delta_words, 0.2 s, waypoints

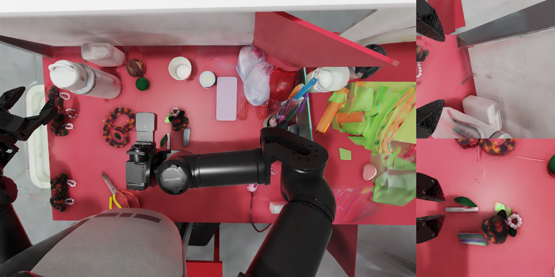R -180 781 -120, 0 100 1, 100 0 -3, 20. L -537 723 76, 21 58 78, 97 0 -26, 92. Camera 848, -4 99 -10, 100 4 0

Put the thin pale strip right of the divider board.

R right 2 down 43 near 3 tipaway 0 close 1
